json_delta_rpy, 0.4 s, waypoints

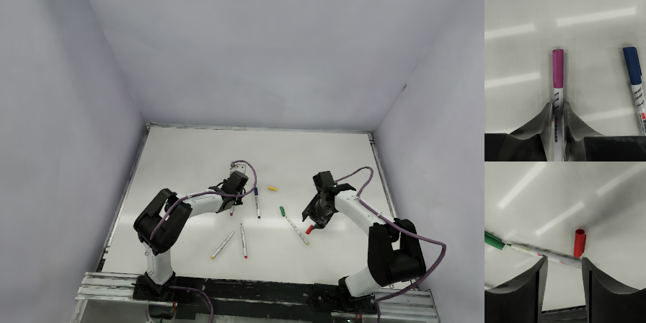R 254 -209 47, 13 3 -99, -60 -79 -10, 37. L 361 87 19, 64 -9 -76, -14 -99 0, 9. Camera -118 25 978, 57 4 -82, 5 -100 -1

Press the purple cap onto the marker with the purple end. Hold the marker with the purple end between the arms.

{"right": {"position": {"x": -2.6, "y": -2.4, "z": -0.2}, "rotation": {"roll": 0.5, "pitch": -0.1, "yaw": -0.2}}, "left": {"position": {"x": 1.8, "y": -1.6, "z": 14.9}, "rotation": {"roll": -1.2, "pitch": -1.6, "yaw": 0.0}, "grip": 0.32}}
